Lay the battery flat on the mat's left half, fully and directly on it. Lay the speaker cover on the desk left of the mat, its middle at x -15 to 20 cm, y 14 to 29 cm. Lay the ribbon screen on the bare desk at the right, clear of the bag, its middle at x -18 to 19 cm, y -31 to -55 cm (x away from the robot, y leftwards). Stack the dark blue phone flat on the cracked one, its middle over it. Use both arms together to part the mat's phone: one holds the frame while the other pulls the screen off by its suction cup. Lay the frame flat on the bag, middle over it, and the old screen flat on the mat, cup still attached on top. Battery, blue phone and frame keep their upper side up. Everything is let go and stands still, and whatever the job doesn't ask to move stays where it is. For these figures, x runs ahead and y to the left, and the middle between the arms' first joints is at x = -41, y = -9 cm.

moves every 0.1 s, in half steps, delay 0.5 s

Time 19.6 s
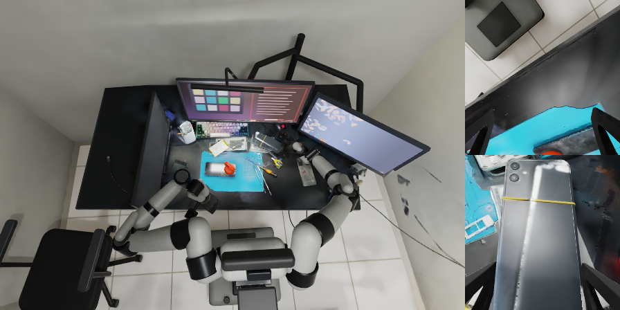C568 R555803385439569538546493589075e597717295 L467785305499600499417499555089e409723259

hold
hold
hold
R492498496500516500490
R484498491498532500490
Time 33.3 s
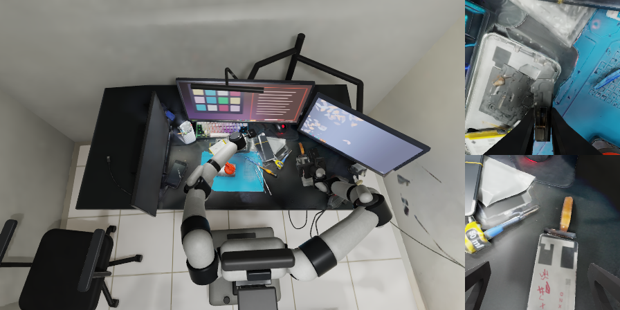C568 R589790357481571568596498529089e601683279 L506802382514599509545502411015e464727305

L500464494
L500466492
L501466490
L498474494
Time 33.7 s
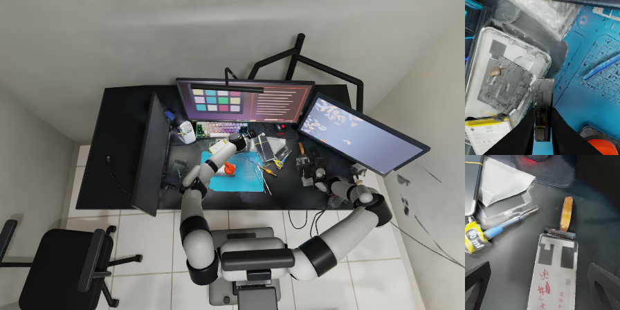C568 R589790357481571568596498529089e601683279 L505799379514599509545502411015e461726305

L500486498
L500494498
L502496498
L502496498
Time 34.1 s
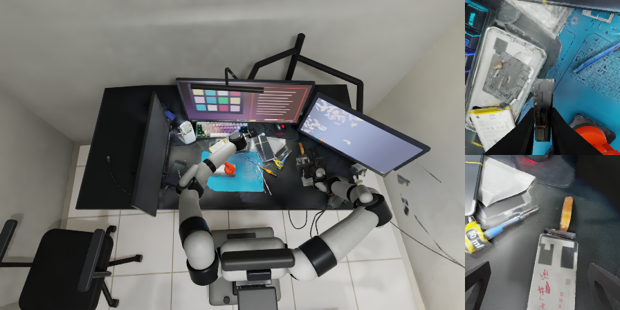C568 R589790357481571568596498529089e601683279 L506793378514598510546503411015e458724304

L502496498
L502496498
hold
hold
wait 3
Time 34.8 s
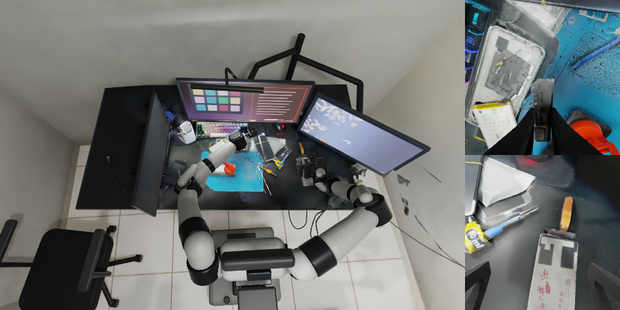C568 R589790357481571568596498529089e601683279 L505791378514599510546503411015e457723304

L498500502e500500500
L496502506502502500500e498498500
L493504512506506502500e496496500
L487508515508510502500e494496498
L483510521508514504500e492494498
L474512527508516504500e492492498
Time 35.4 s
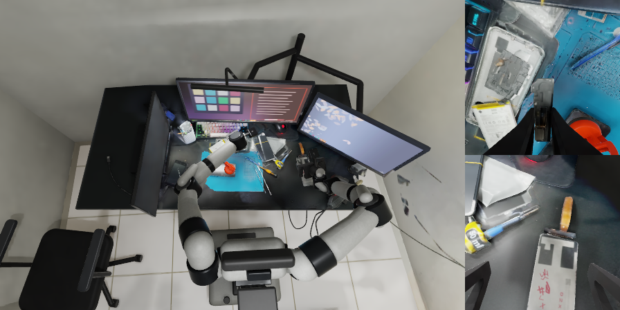C568 R589790357481571568596498529089e601683279 L506791377514599510545503411015e457723304

L472514526510520505500e490490497
L468514526510522507500e488488497
L464516526512524507500e488486497
L462514526512526507500e486484495
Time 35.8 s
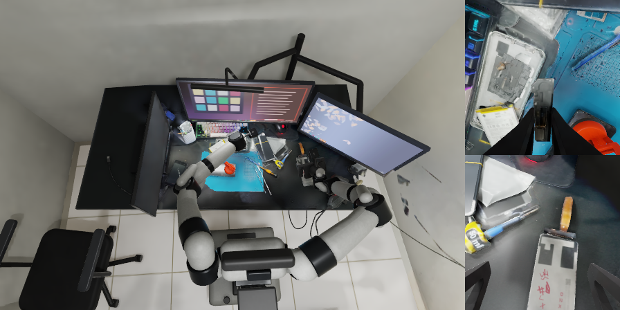C568 R589790357481571568596498529089e601683279 L505792379514598512539506408015e456722304

L459514524512528507500e484484495
L455514521510530507500e484484495
L451514517510530509500e484484495
L447514513508532508500e484482493
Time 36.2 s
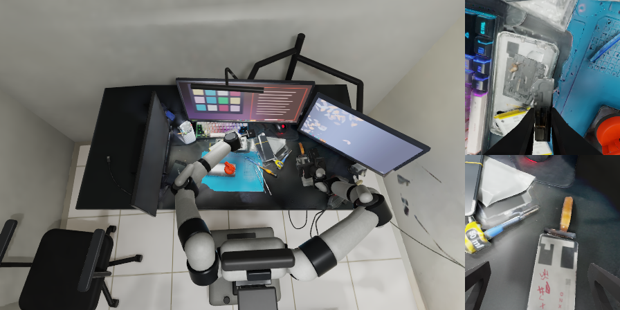C568 R589790357481571568596498529089e601683279 L501795384513598516522513403015e454720303

L448512505506534508500e484482493
L442510501504534508500e482480493
L438510492502534506500e482480491
L437510484500534506500e482480491
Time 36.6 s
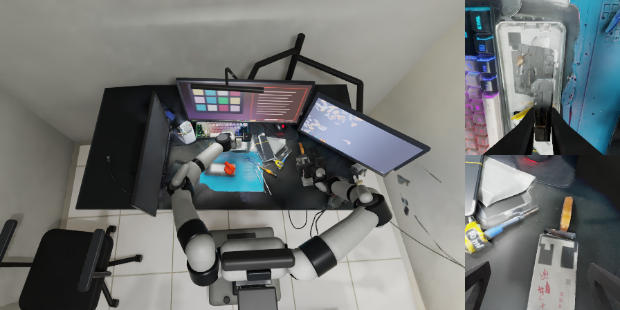C568 R589790357481571568596498529089e601683279 L494798386514597518500518402015e451716302

L433510480500532506500e483480489
L433506476498532506500e484480491
L432502470496532506500e485480489
L430500464494530506500e485480489
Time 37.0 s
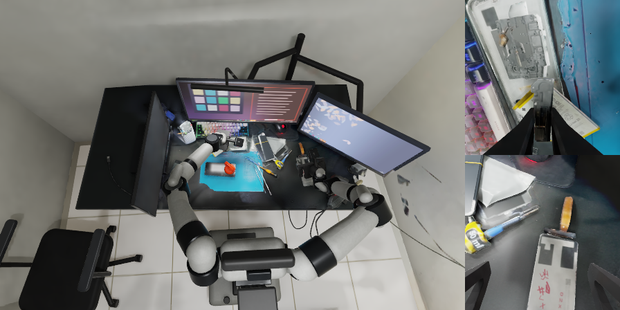C568 R589790357481571568596498529089e601683279 L485801385515598516474519405015e448713301

L430498460494528506500e485480489
L430496458492526504500e485482489
L434492458492524502500e487484489
L434492456492520504500e489484489
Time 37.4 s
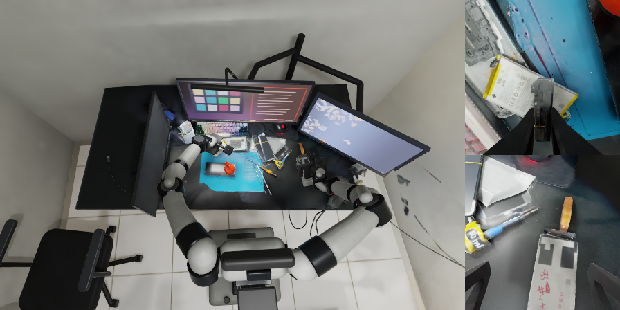C568 R589790357481571568596498529089e601683279 L474803378515599509451515414015e445709299

L440490456490518501500e488486491
L448488463492516502500e490488491
L452488465492514502500e492490494
L458488467492514502500e494490494
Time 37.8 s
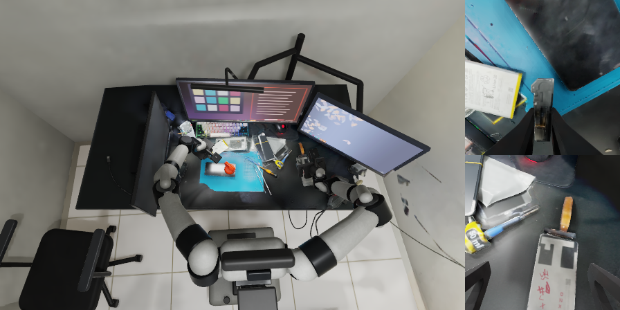C568 R589790357481571568596498529089e601683279 L462802369513599499434508425015e442706297

L463490474494510500500e494494496
L473494480496506500500e496494496
L481498489e498496498
L492498498e500498500
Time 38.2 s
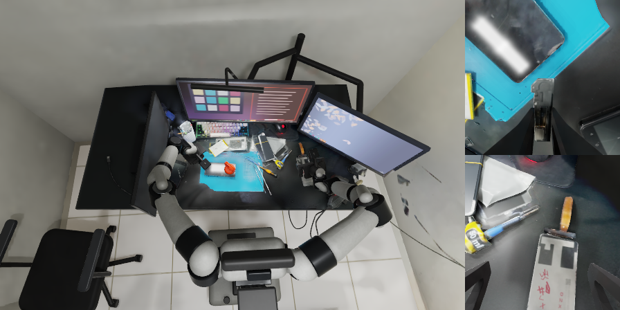C568 R589790357481571568596498529089e601683279 L452801360512599490425502433015e440703295

L496498502
L498498502
L498498502
hold
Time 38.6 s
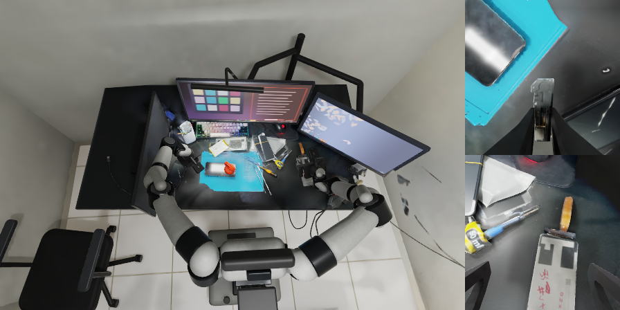C568 R589790357481571568596498529089e601683279 L447800355511598486422500437015e439702294

hold
hold
hold
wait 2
L498510506
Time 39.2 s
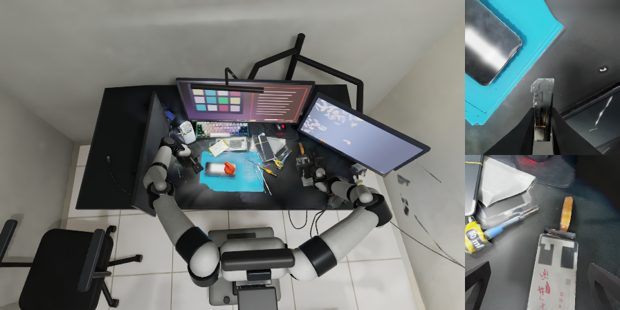C568 R589790357481571568596498529089e601683279 L447799355511598486422500438015e439702294

L497520512
L503530514
L514530507
L514528509
L507528512
L507532512
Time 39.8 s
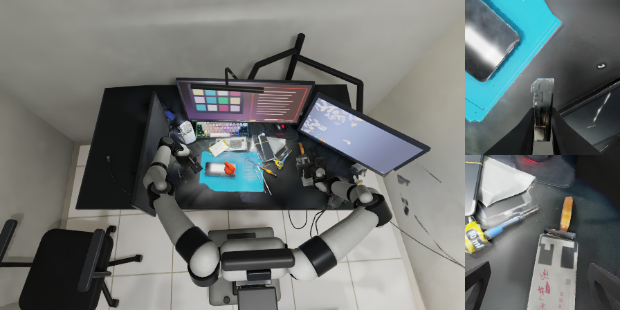C568 R589790357481571568596498529089e601683279 L444800357510599487423500437015e440703295

L512532507
L512530505
L510530507
L506530498
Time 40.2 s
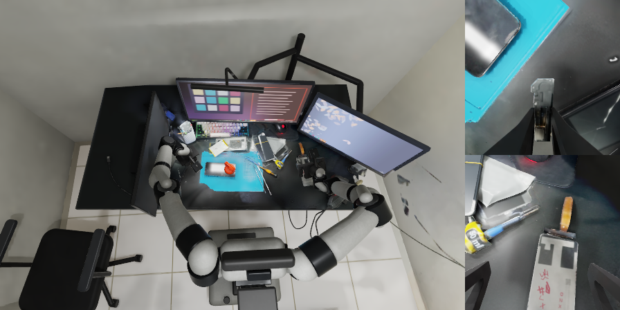C568 R589790357481571568596498529089e601683279 L444804360510599488422500437015e444708299

L505532488
L508518492498504500517
L506506500498502500517
L502502500500502502512
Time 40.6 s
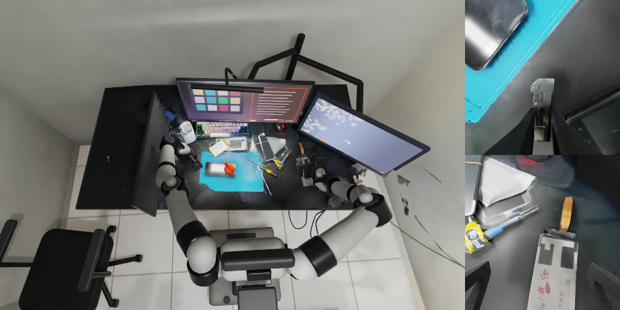C568 R589790357481571568596498529089e601683279 L445808363511599489423502437015e448713301

L502504496
L504502500
L504498506
hold
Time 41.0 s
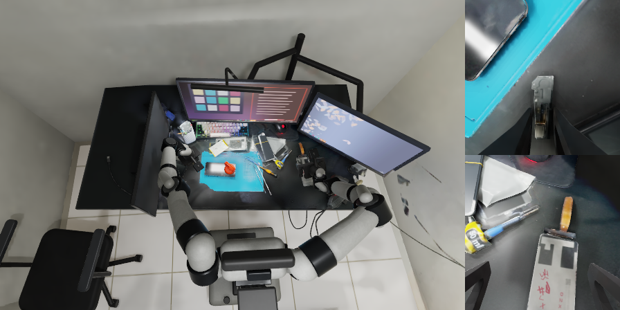C568 R589790357481571568596498529089e601683279 L446811362511599487422501437029e448716302

L500492498
L500478498
L500474504
L503468512502498498540
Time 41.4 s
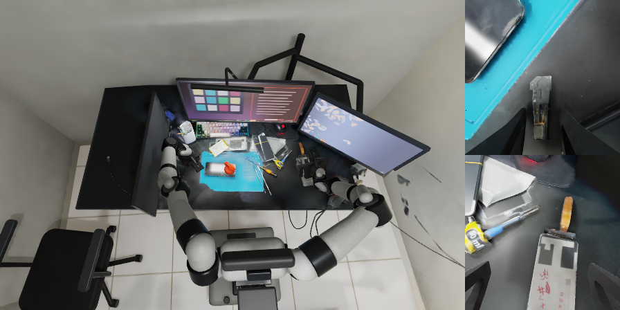C568 R589790357481571568596498529089e601683279 L446811362511599487421501438031e448716302

L504470506502500498540
L500470500500502500540
L502464506502500500526
L504472508502500500514
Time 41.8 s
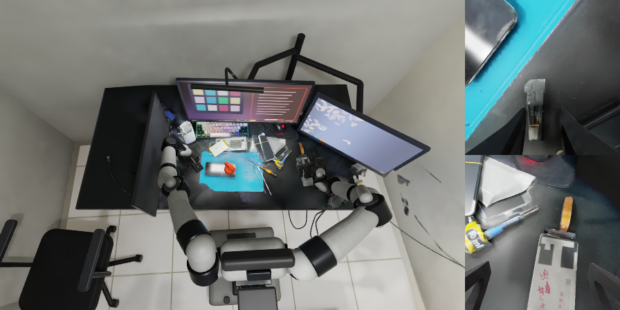C568 R589790357481571568596498529089e601683279 L445810361509599485421498438031e449714302

L504474508
L504472504
L500466502
L502464504
